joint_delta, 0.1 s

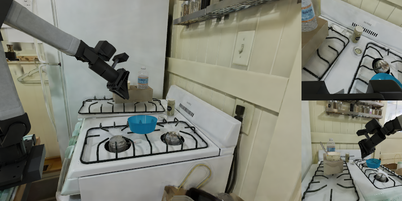R joints 22 86 58 -13 15 -3, 386 109 156, 78 5 -62, 21 -96 20, 25. Camera 175 -539 367, 44 84 -31, 89 -45 4

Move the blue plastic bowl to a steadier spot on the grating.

R479525538398561524501
